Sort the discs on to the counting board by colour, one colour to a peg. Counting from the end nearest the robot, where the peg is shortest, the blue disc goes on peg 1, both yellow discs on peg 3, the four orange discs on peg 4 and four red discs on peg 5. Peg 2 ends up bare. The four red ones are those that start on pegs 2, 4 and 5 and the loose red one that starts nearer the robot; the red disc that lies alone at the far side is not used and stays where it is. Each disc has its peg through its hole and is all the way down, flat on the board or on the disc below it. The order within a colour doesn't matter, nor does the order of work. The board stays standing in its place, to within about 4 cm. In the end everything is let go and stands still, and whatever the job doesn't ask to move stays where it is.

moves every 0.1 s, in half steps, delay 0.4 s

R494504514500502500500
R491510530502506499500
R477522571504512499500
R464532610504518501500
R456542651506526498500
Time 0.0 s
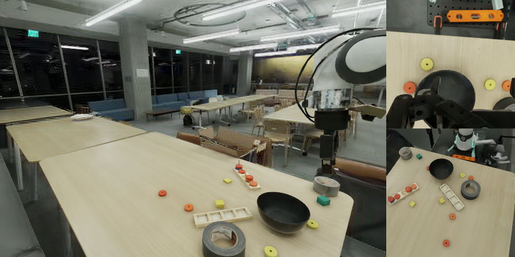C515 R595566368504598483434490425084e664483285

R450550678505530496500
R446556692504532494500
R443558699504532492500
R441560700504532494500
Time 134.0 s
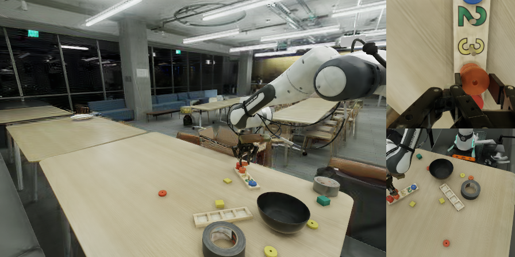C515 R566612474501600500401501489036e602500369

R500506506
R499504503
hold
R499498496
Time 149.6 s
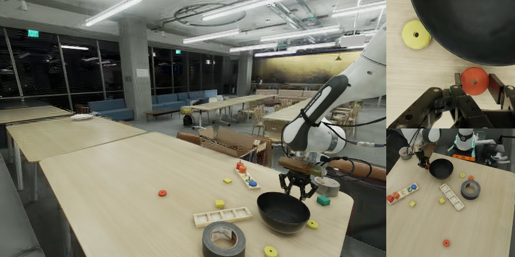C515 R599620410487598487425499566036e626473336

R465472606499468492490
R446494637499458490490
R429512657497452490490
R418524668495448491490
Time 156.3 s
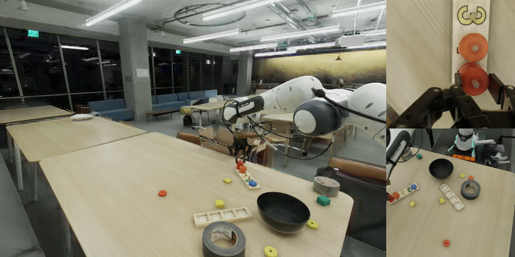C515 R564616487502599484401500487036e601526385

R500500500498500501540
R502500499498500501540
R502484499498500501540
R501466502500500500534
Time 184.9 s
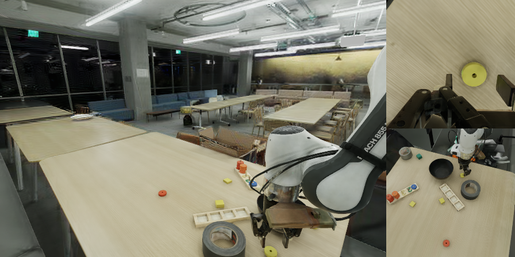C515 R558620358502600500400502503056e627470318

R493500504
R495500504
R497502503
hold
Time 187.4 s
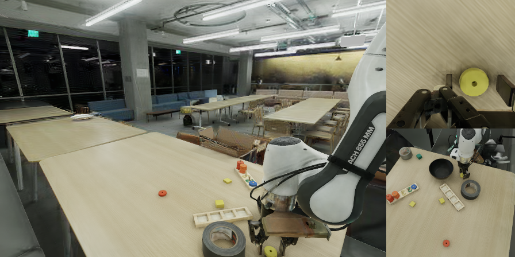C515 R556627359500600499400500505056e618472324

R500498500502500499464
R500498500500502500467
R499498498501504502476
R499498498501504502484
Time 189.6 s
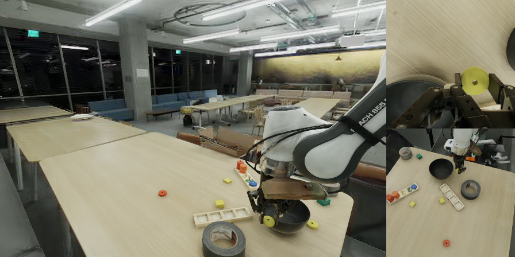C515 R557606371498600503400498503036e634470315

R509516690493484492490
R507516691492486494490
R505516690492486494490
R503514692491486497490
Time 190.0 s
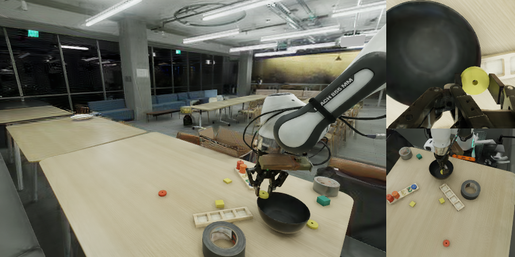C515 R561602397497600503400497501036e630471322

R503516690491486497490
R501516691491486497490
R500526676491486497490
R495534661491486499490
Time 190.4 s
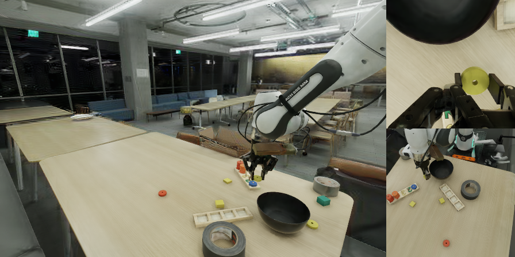C515 R565602424499600504400499496036e619474336

R491548623491488499490
R488558592492488501490
R482558554492490501490
R480554530492490502490
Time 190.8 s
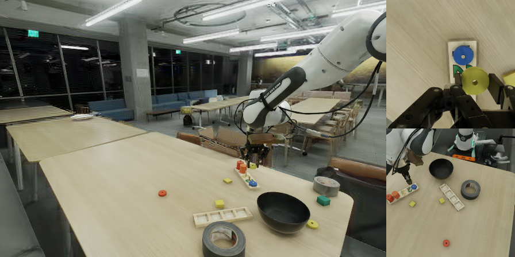C515 R568603451500600503400500493036e611482350

R479542513492492502490
R481532506495492504490
R483520506496494506490
R483512506497494505490
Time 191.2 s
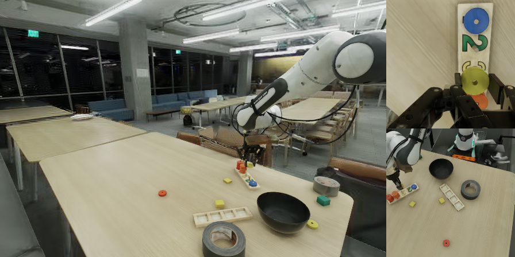C515 R569610464502600502400502491036e605491361

R483506507497494505490
R483504507497494505490
R483506507497494505490
R485506505497494505490
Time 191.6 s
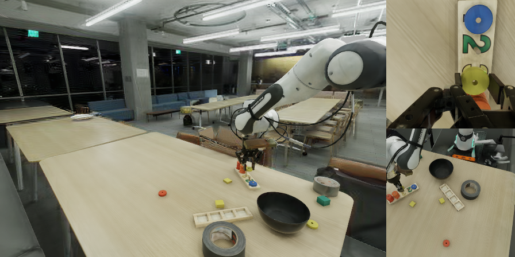C515 R569615464502600501401502490036e604493364

R487506504497494505490
R493506504
R497502503
hold
hold
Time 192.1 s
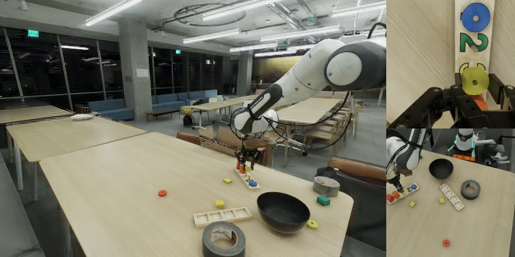C515 R567615465501600501401501488036e603494364

R501498496
R500498494
R502498493
R503498495
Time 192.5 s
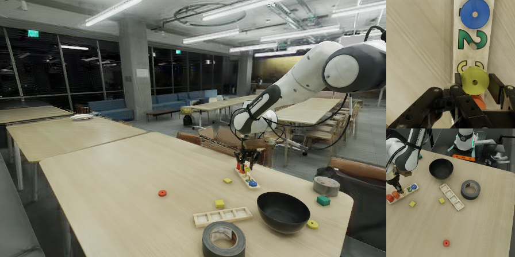C515 R567616466500600500401500487036e603495365

R503498495
R501498497
R501498497
hold
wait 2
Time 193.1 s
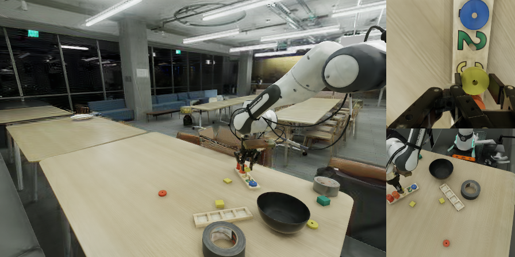C515 R567616466500600500401500487036e603495365

hold
hold
hold
hold
R502498499
R503500501
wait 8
R503506501
R503510501
R503514501
R501518502
R501520502502500499490
R499522504
R500520506
R499520509
R497518511506500500490
R496520514506500500490
R497520516509500501490
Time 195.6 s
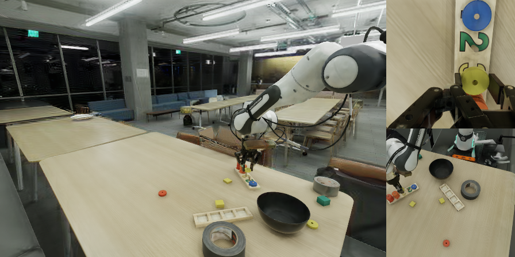C515 R567616465500600499401500487036e603495365

R495520518509500501490
R496522520509500501490
R494522521509500501490
R494524521509500501490
R495524523511500501490
R495530516509500501490
R497536511506500500490
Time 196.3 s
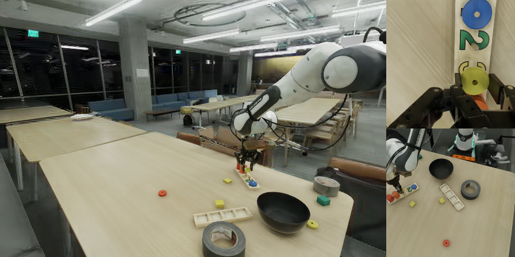C515 R567617466500600500401500487036e603495366

R496542506
R497546503502500499490
R497552499
R497558497
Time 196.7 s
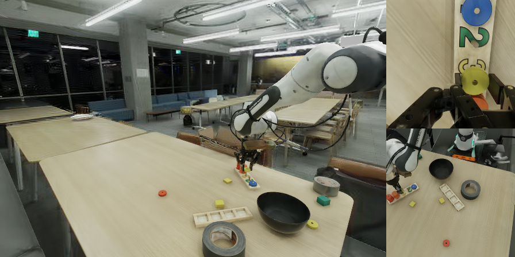C515 R567617467499600501401499487036e603495366

R497556497
R497556497
R497556497
R497556497
R497556497
R497556497
R497556497
R497556497
R496548495499500498490
R496540495
R496532495
R496524495
R496516493
R498510492
R498502492
R498496492
R498496492
R498498492
R496498495
R496498495
R496498495
R496498495
R496498495
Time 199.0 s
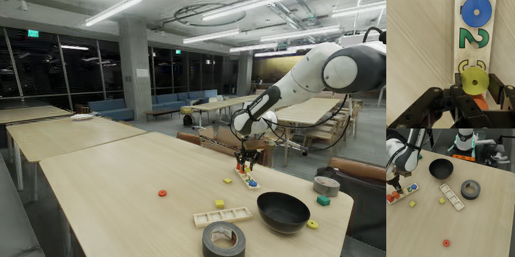C515 R567617466499600501401499487036e603495366

R499498496
R501502497
R506506498
R506510500
R506514500
R507516502
R508520504
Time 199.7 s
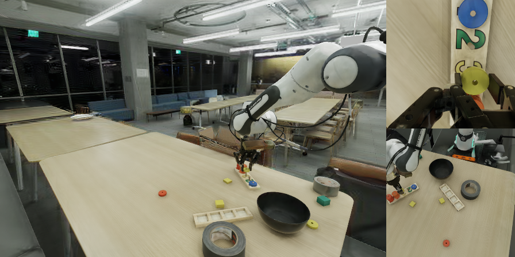C515 R566616466499600501401499487036e603495365

R506520504
R506522506
R505524509502500499490
R506524511
R504524513504500501490
R504526518
R502526520506500500490
R503526522508500499490
R502528525509500501490
R502530525509500501490
R502534520506500500490
R503540516
R504546511
R503550510502500499490
R504556505
R503562503499500498490
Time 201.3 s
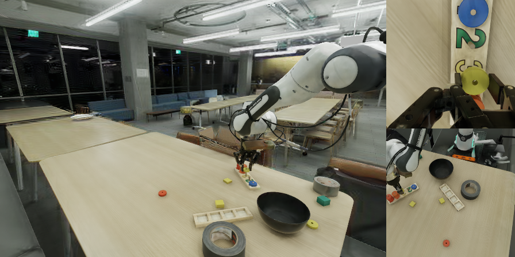C515 R566617466499600502401499487036e603495365

R503562503
R503562503
R503562503
R505562503
R503562503
R503562503
R503562503
R503562503
R505554503
R504546501
R504538501
R506530500
R506522500
R506514498
R508506498
R508498498
R508496498497500499490
R508496498
R506498500
R507500502
R507500502
R505500503
R505500503
R503500503
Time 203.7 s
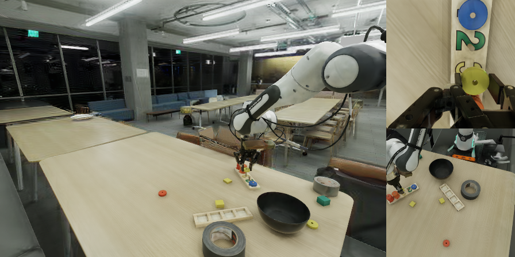C515 R566616465499600500401499487036e603495365

hold
R503504501
R503508501
R503512501
R501516502
R501520504
R499522504
R498522507
R499522509504500499490
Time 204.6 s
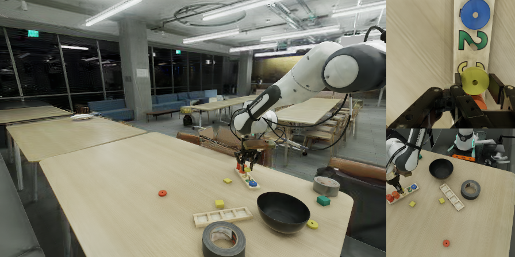C515 R567616466499600500401499487036e603495365

R497522511
R497524516504500501490
R497524518506500500490
R496524520506500500490
R495526523509500501490
R495526525509500501490
R495528525509500501490
R495528525509500501490
R496534520509500501490
R494540514506500500490
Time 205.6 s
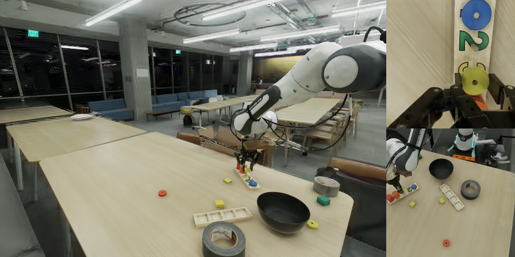C515 R567617466499600501401499487036e603495365

R495544510504500499490
R496550506
R497556503502500499490
R496560499499500498490
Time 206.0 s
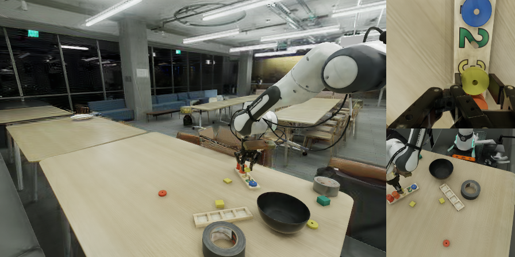C515 R567617467499600502401499487036e603495365

R496560499
R496560499
R496560499
R496560499
R496560499
R496560499
R496560499
R496560499
R498552501
R500544500
R500536500499498498490
R503534501
R500528500
R500520500
R498520501
R498520501
R496520501
R494520500500500500490
R494520500
R492522501
R490522501
R490522501
R487524500501502502490
R485524501
R485526501
R484526501
R482528502
R481528500501504504490
R484534501501502502490
R485540501
R489544499
R492550501500500500490
R494556500
R497562499
R497562499
R497562499
R497560499
R497560499
R497560499
R497560499
R496560499
R497560499
R500544500499498498490
R502528499
R499514496
R498500494497498499490
R498496494
R498494492
R497494497
R497494499
R496496499
R496498499
hold
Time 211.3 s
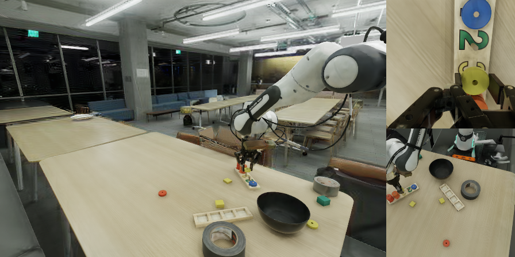C515 R567616466499600501401499488036e603495365

hold
R496498499
R496498499
hold
hold
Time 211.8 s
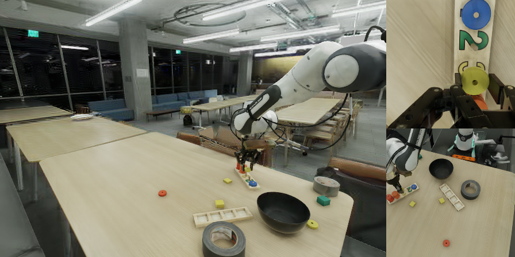C515 R567616466500600501401500487036e603495365

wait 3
R501506502
R501510502
R501514502
R503518503
R501520504
R502524506
R502522508
R501522510
R500520513504500501490
R499522515
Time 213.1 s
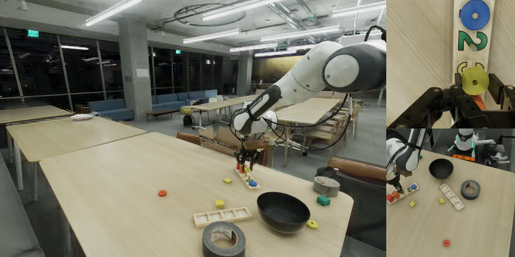C515 R567616465500600500401500487036e603495365

R499522517
R498522520507500502490
R497524524507500502490
R496524527509500501490
R496526527509500503490
R496526527509500503490
R499532521507500502490
R499536515
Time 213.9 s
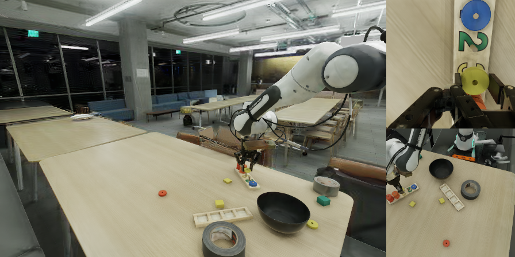C515 R567617465500600500401500487036e603495365

R499538509503500501490
R498536507
R497536505501502502490
R497534505
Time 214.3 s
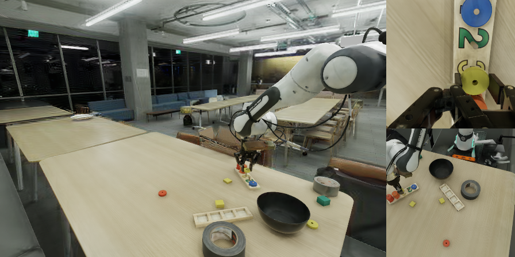C515 R567618466500600502401500487036e603496366

R496530508
R496524508
R495518510
R495516512
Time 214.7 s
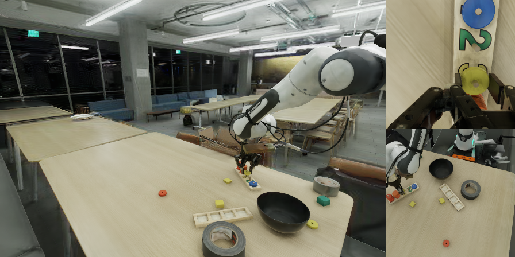C515 R567621466501600501401501486036e602497367

R495516512
R495516512
R495514510
R496512508
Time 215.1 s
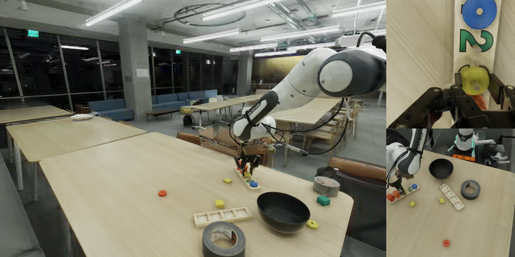C515 R567622465501600500401501486036e602497367

R497506505
R499500504
R499500503
hold
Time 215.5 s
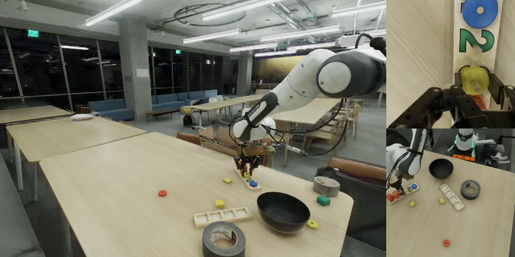C515 R567624466500600501401501487036e601498367

hold
hold
R500500500499498498520
R500498500499498498520
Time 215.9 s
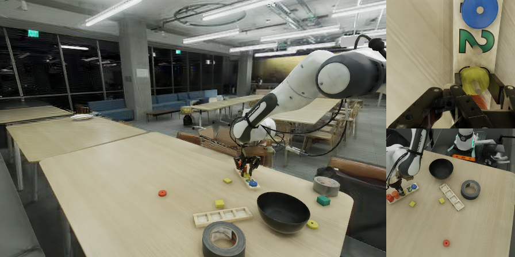C515 R567624467499600502401500488036e602498368

R500484500499498498520
R500468500499498498512
R500434500
R503404495
R513392477494510500500
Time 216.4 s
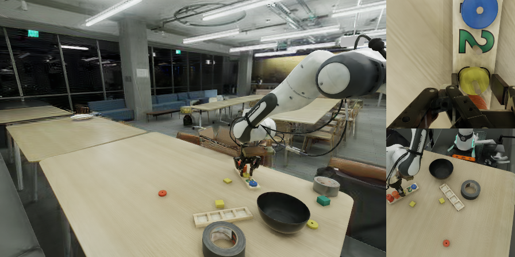C515 R567624467499600502401499488048e602498368

R524390458491520499500
R550412414487540500500
R571436374484554503500
R587462333481568506500
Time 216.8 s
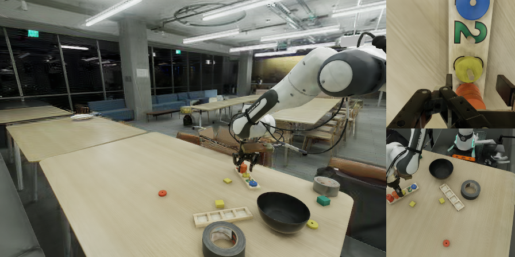C515 R565618469498600503401498488056e603497366

R595476307480574509500
R596480297480578511500
R595482295483580512500
R591484294485582513500
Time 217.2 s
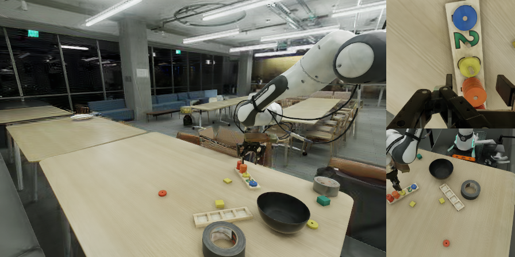C515 R570607462496600501400496506056e608489359

R589484295486582515500
R585486296486582515500
R584486298487582517500
R581490303487580517500
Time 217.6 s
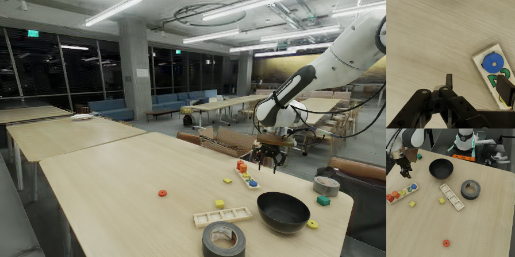C515 R584606439491599493410495544056e618478345

R580494306488580516500
R562516329490572514500
R544536349491566511500
R517552389494554508500
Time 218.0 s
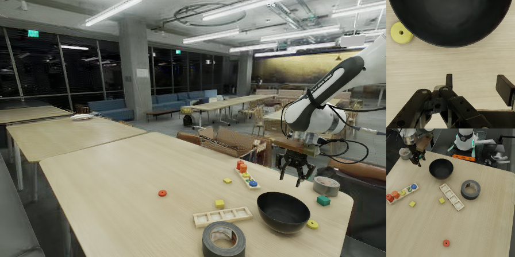C515 R597606414483598491436496576056e633472327

R498560423494544508500
R487556454494534506500
R483550474493526504500
R482540485494518502500
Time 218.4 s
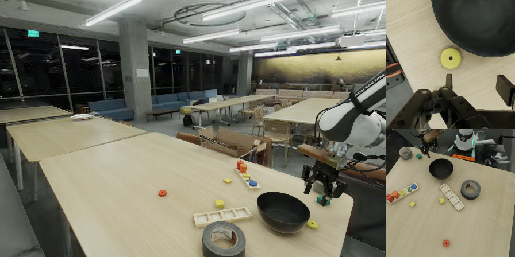C515 R607609393474596493467498594056e645471309

R486536490494510502500
R490526489494506500500
R493518490
R495510491
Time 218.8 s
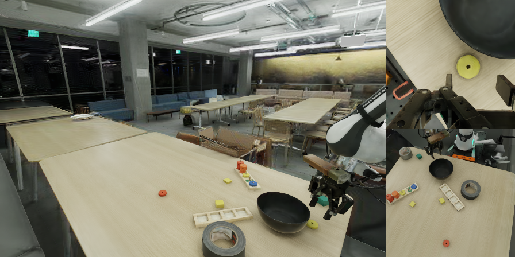C515 R606616387470595497483498599056e646471308

R494506494
R494504496
R494504496
R494502496
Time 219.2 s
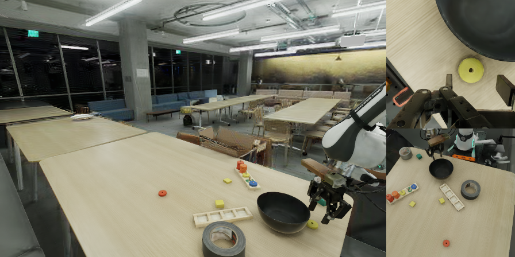C515 R606619386470595497486499599056e644471312

R495502497
hold
hold
hold
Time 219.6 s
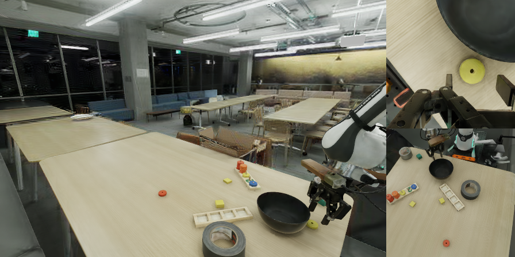C515 R605620386470595496487500599056e644471313

hold
hold
hold
R496510499
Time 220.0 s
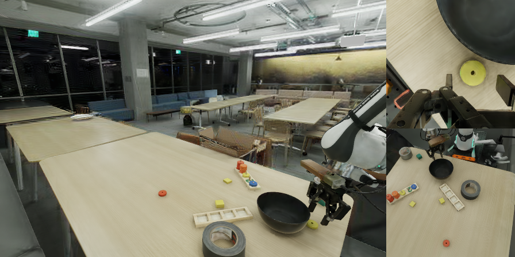C515 R605620385470595496487500599056e644471314

R492520501
R490530503
R493536504
R498536507
R501532508503496497500
R504522507503494497500
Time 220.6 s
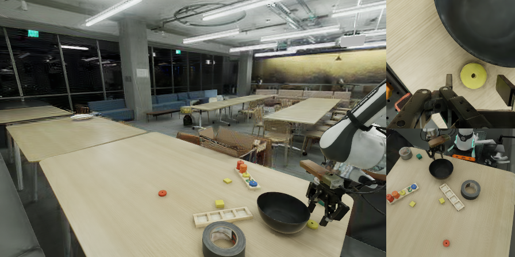C515 R603621385468595495488501599056e644471316

R506512506503494497500
R506506506504496499500
R506502504
R506500504
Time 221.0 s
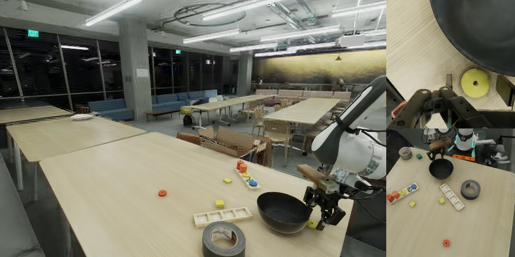C515 R602625385468595495489501599056e640471322

R505500503504496499500
hold
hold
hold
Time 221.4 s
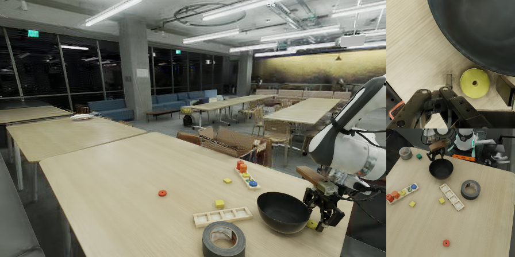C515 R602626386469595495489501599056e638471325

hold
hold
hold
hold
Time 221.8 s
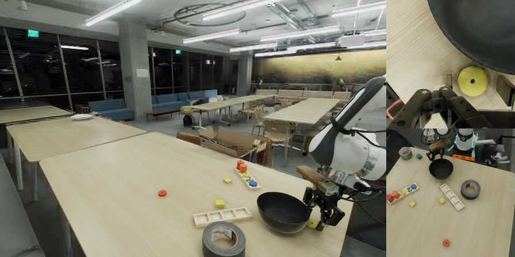C515 R602626386469595496488500599056e639471325

hold
hold
hold
hold
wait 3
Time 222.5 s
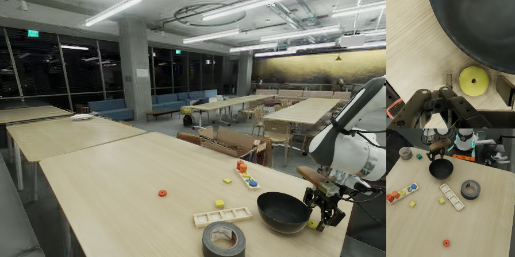C515 R603626386470595496487500599056e638471325

R500498500500500500464
R500498500500500500464
R500498500500500500467
R500498500500500500477
R500500500500500500485
R500500500500500500485
R500500500501500502485
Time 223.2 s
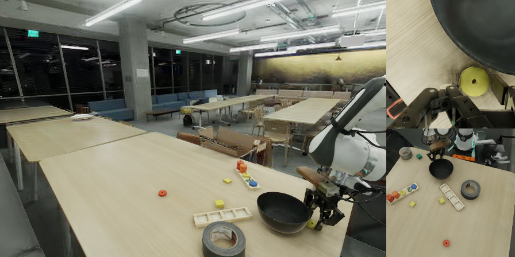C515 R602626386470595496487500599040e638471325

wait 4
R504486499
R508472498
R519438494
R526408489
R529390486497504505490
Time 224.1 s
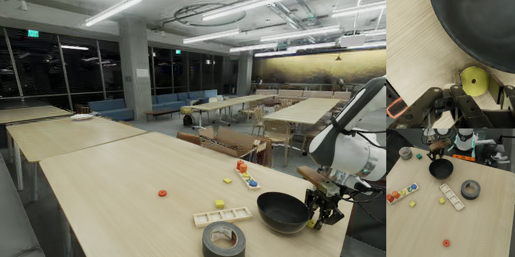C515 R603626386470595496487500599036e639471324

R531382486499506504490
R520398496499496503490
R507418508498486501490
R479444547497466499490
